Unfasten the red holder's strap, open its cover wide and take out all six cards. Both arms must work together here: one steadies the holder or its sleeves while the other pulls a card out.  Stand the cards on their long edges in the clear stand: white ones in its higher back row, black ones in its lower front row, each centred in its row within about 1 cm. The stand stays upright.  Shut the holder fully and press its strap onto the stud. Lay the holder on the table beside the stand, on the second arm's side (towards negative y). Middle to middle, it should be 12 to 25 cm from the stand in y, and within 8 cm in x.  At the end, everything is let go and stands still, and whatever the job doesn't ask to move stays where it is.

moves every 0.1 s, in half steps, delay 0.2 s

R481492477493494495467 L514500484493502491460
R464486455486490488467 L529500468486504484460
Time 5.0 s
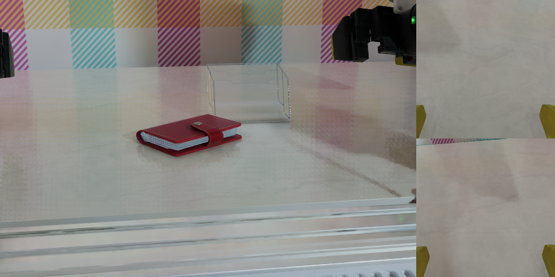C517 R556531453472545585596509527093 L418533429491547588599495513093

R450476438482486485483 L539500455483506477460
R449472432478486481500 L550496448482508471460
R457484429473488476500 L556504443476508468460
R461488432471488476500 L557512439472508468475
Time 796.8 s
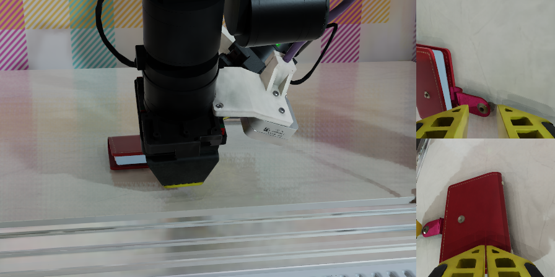C517 R492544398429559463482536592000 L492542372497587550516550415022

R511522479491502493500 L490510503
R511522479491502493500 L488510502
R511522479491500493500 L488510500
R511522479491500493500 L488508498
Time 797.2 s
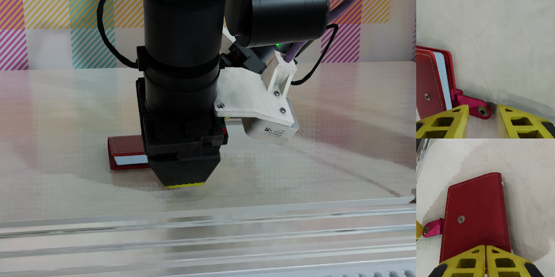C517 R492544398428559463482536592000 L493542373497586550516550415022

R511522479491500493500 L494504497
R511522479491500493500 L496502499
R511522479491500493500
R511522479491500493500
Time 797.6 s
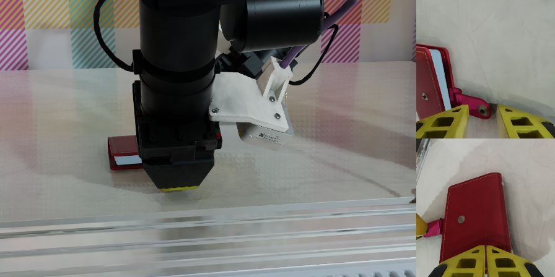C517 R492544398428559463482536591000 L491543373497587550514550414022

R511522479491500493500
R509522479491500493500
R509522479491500493500
R511522479491500493500 L498502502
R511522479491500493500 L497500506
R511522479491500493500 L497500508
R509522479491500493500 L495500509
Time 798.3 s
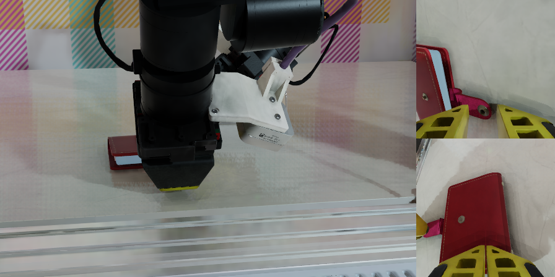C517 R492544398428559463482536591000 L491543373497587550514550414022

R509522479491500493500 L495500507
R511522479491500493500 L495498509
R511522479491500493500 L495498509
R511522479491500493500 L494498511
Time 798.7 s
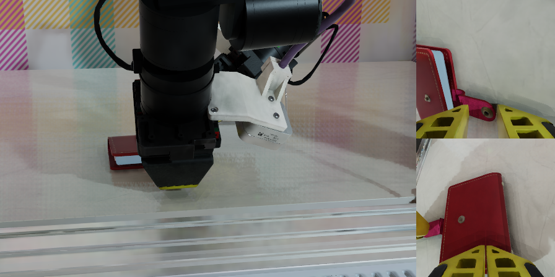C517 R492544398428559463482536591000 L491543374497587550513550414022

R511522479491500493500 L494498511
R509522479491500493500 L494498511
R509522479491500493500 L494498511
R509522479491500493500 L494498511
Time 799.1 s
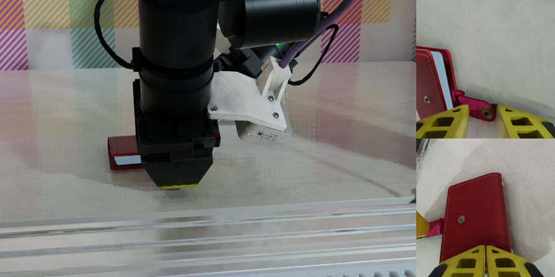C517 R492544398428559463482536591000 L491543374497587549513549414022

R511522479491500493500 L494498511
R511522479491500493500 L494498511
R511522479491500493500 L494498511
R509522479491500493500 L494496511
R509522479491500493500 L494498511
R511522481491500493500 L494498511
R511522479491500493500 L494494511
R509522479491500493500 L494490513
R509522481491500493500 L494484513
R509520481491500493500 L494480515
R509522479491500493500 L494476517
R509522481491500493500 L495470520506498499500
R509520481491500493500 L495464523506498499500
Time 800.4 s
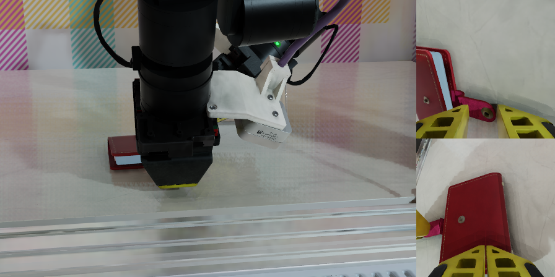C517 R492544398428559463482536591000 L491543374497588547513547413022

R509522481491500493500 L494458527508498499500
R509522481491500493500 L493454533510496499500
R509522481491500493500 L497448536512498498500
R511522479491502493500 L502444541513498496500
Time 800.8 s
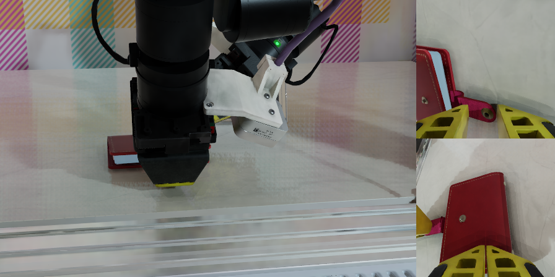C517 R491543398428559463482536592000 L490543375496589545512545411022

R511522479491502491500 L508440544515498494500
R511522479491502491500 L515442540516498490500
R513522480491500491500 L521444537518498488500
R513522480491500491500 L526444534518498486500
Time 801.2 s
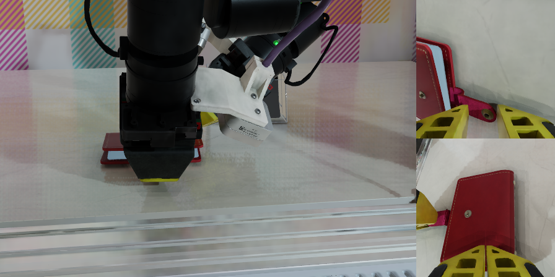C517 R491543398428558463482536592000 L486543376492590542511543410022

R513522480491500491500 L528444534518498486500
R513522480491500491500 L528446532518498486500
R513522480491500491500 L528446532518498486500
R513522480491502491500 L528450532518498486500
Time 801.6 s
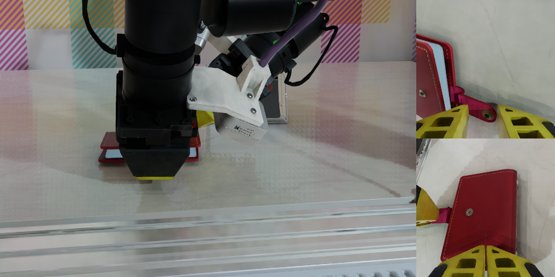C517 R491543398427558463482536592000 L486542377492590542510543410023

R513522480491502491500 L517470521513498492500
R513522480491500491500 L504492503
R513522480491500491500
R513522480491502491500 L501502494
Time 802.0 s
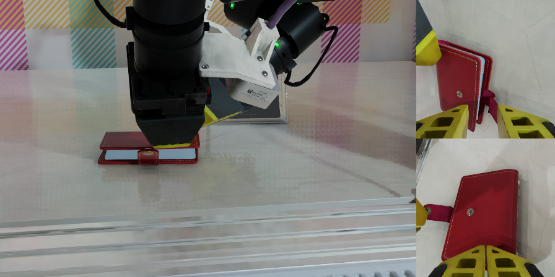C517 R491543398427558463482536592000 L489536381497587550515550415023

R513522480491502491500 L501502494
R513522480491502491500 L501502494
R513522480491500491500 L501502496
R513522480491502489500 L501502496
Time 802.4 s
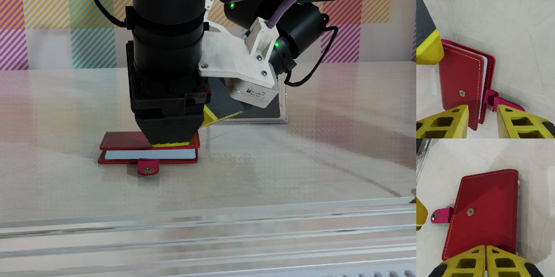C517 R491543398427558463482536592000 L489536381497586550514550415023

R513522480491502489500 L501502496
R513522480491502489500 L501502496
R513522480491500491500 L501502496
R513520480491500491500
R513522480491502489500
R513522480491502489500
R513522480491502489500
R513520480491502491500 L494504485500506500500
R513520480491500491500 L488506472502512500500
R513522480491500491500 L481514461504516501500
R513522480491502489500 L477518464504516501500
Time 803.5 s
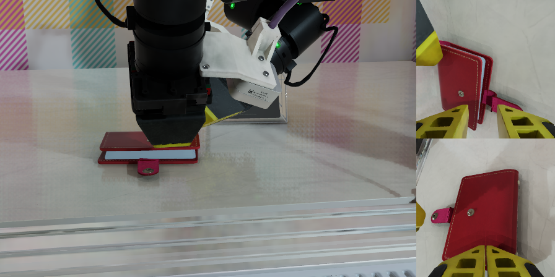C517 R491543398427558463482536592000 L490536380497586550513550415023

R513522480491502489500 L481516477506512501500
R513522480491502489500 L485518492506510501500
R513522480491500491500 L490518499506512501500
R513520480491500491500 L490518501506510501500
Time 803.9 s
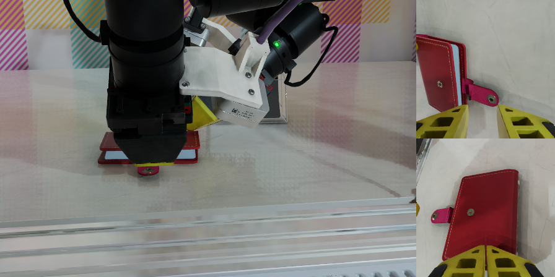C517 R491543398427558463482536592000 L487538374501586551507550414023

R513522480491502489500 L493516505504508501500
R513522480491502489500 L497514508504506499500
R513522480491502489500 L497512508504504499500
R513522480491500491500 L493514509
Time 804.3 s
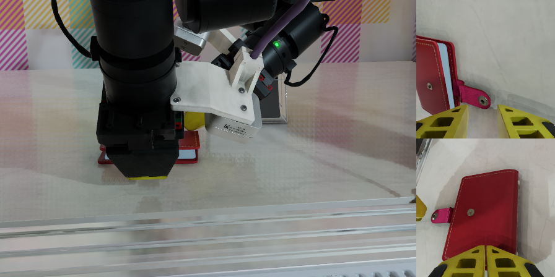C517 R491543398427558463482536592000 L486541373503586551504551414023

R513522480491500491500 L490514511
R513522480491502489500 L490514511
R513522480491502489500 L489516509
R513522480491502489500 L485516508
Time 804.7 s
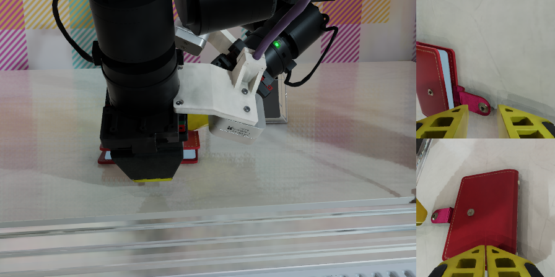C517 R491543398427558463482536592000 L487541374506585552504552414023

R513522480491500491500 L483516508501500506500
R513520480491500491500 L481516507501500508500
R513522480491502489500 L483516506501500506500
R513522480491502489500 L483516506501500506500
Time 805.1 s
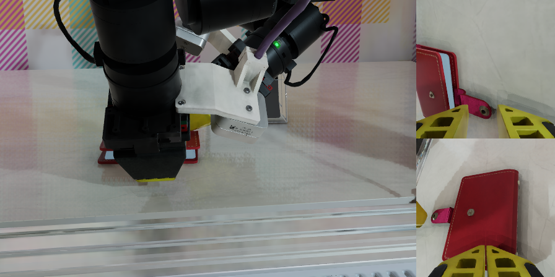C517 R491543398427558463482536592000 L488541374506585552504552415023

R513522480491502489500 L485514506501500506500
R513522480491500491500 L491510505
R513522480491500491500 L495506503
R513522480491502489500 L496506501
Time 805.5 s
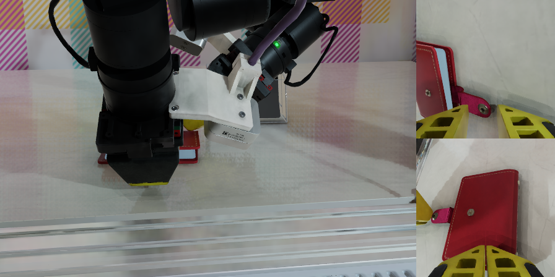C517 R491543398427558463482536592000 L486543375505585552503552415023

R513522480491502489500 L496502499
R513522480491502489500
R513520480491500491500
R513520480491500491500
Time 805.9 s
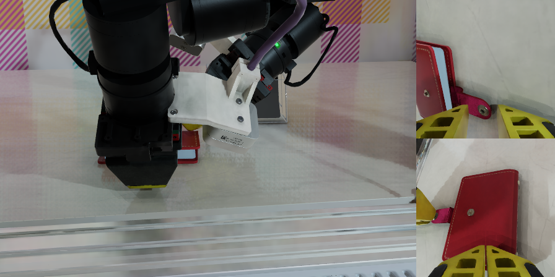C517 R491543398427558463482536592000 L486543375504585553502553415023

R513522480491502489500 L500500502
R513522480491502489500 L499502504
R513522480491500489500 L499502506
R513522480491500491500 L499502508
R513520480491500491500 L501502508
R513522480491502489500 L501502506
R513522480491502489500 L501502504
R513522480491502489500 L501500504
